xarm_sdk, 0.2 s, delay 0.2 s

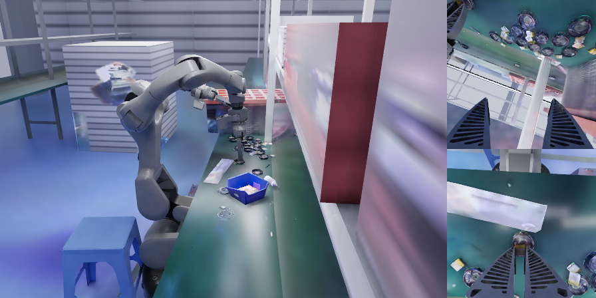R 424 16 36, 8 0 -100, -3 100 0, 18. L 376 273 225, 93 -1 -37, -12 94 -33, 119. Camera 494 -1488 625, -9 93 -34, 99 10 0
right.set_servo_cartesian([423.9, 15.7, 35.7, -179.9, 4.8, -178.0])
right.set_gripper_position(129)
left.set_servo_cartesian([375.5, 272.7, 225.1, -139.0, 60.2, -135.5])
left.set_gripper_position(841)

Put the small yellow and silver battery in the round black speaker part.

right.set_servo_cartesian([423.4, 17.3, 31.1, -180.0, 4.9, -175.6])
right.set_gripper_position(99)
